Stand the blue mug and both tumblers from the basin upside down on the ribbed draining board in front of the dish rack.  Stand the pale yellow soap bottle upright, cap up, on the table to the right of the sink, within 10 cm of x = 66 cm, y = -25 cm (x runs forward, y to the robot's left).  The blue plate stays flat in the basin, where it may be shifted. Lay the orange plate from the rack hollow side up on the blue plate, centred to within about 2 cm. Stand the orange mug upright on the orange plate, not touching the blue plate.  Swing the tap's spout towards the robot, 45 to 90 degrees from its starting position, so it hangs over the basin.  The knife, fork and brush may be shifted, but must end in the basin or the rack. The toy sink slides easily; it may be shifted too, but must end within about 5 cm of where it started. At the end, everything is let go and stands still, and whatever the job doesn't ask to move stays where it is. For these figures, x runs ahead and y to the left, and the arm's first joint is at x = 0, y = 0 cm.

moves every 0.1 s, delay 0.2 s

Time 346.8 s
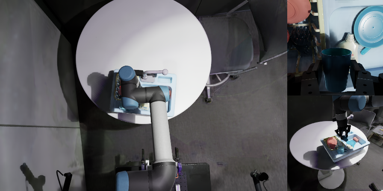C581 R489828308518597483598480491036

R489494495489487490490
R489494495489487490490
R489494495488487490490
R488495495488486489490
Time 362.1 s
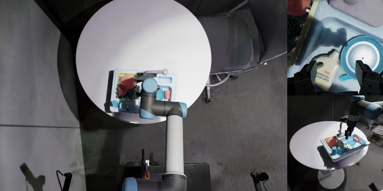C581 R503833310497600504593501537051

R500494502500478500500
R500496502499478500500
R500496502499478500500
R500497502499478500500
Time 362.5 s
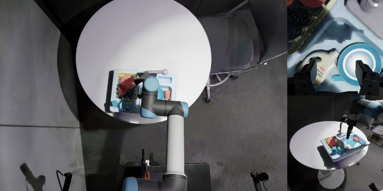C581 R503832310495600503579502561051

R500498502500478501500
R500499502500478501500
R500501501499478501500
R500502501499478500500
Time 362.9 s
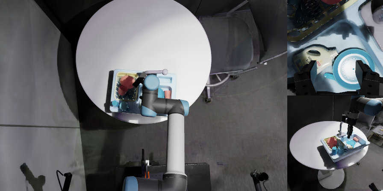C581 R503830310494600501559502581051

R500502502499478500500
R500503502499478500500
R499503502499478500500
R499504501499478500500
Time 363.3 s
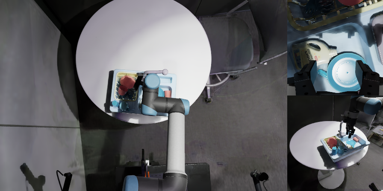C581 R503830311494600499535503594051

R499505501499478500500
R500506501499478501500
R500506501499478501500
R500506501499478501500
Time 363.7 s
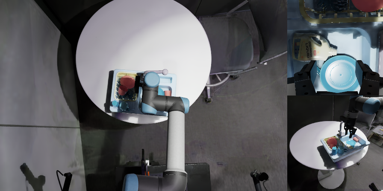C581 R503830311494600497508504600051

R499507501499478500500
R499508502499478500500
R499509501500478500500
R500509501499478500500
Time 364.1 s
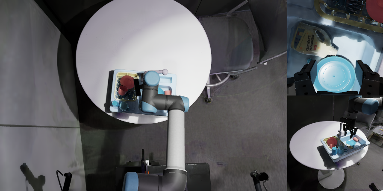C581 R503832311495600495480504598051

R500510501499477500500
R500510501499477500500
R499511501499478500500
R499511501499478500500
